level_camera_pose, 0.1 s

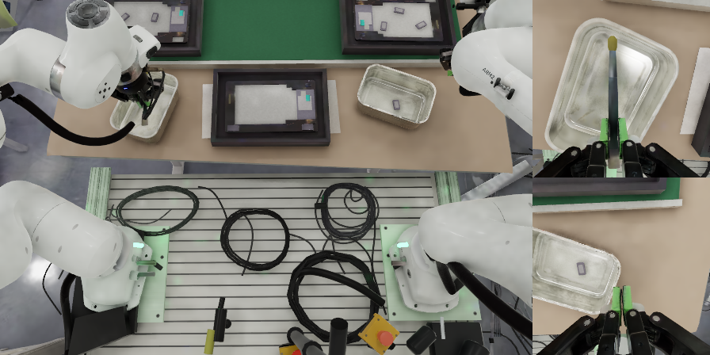R 435 813 526, 0 98 18, 100 0 0, 0. L -300 885 481, -3 100 6, 100 2 8, 8. Camera 973, 0 95 31, 100 0 0
R609703381500598518600500500000 L425721370497600506600502508008

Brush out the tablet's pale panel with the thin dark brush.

L423733369500600506600500504000
